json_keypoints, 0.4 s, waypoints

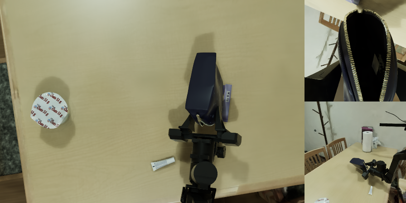R 476 -129 93, 96 -26 -13, 19 89 -41, 55. Camera 434 18 1213, 8 0 -100, -13 -99 -1
{"arm": {"points": [361.2, -97.8, 108.7, 468.9, -162.6, 108.4, 483.1, -95.5, 77.8]}}

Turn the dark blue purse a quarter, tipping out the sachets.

{"arm": {"points": [362.4, -99.0, 116.0, 469.3, -163.0, 109.1, 485.9, -97.2, 97.8]}}
